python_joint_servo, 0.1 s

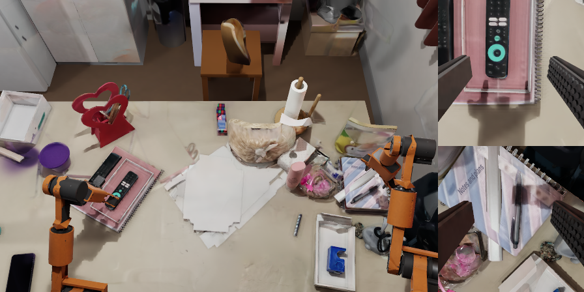R joints 146 -67 -94 -65 7 110 42, 580 -539 156, 16 -23 -96, -82 -58 0, 71. L joints -107 -91 98 -114 -9 112 16, 515 368 135, 30 -16 -94, -47 -88 0, 70. Camera 49 -21 1307, 49 1 -87, 2 -100 -1
right.servo_j([2.557, -1.161, -1.646, -1.137, 0.116, 1.925, 0.733])
right.gripper.move(0.071)
left.servo_j([-1.875, -1.582, 1.705, -1.985, -0.158, 1.956, 0.271])
left.gripper.move(0.070)

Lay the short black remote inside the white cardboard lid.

finish()
